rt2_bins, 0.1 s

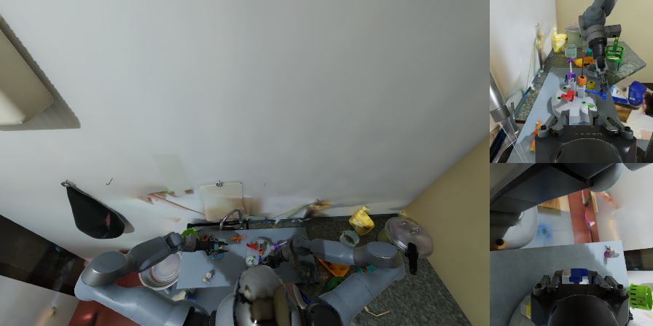R 274 -58 124, -12 73 -68, 16 69 71, 42. L 360 127 221, 5 -86 -50, -100 -5 -1, 34. Camera -41 38 1313, 70 -3 -72, -5 -100 -1

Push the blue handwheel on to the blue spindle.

0 130 127 128 128 128 128 186 128 128 128 128 128 128 172
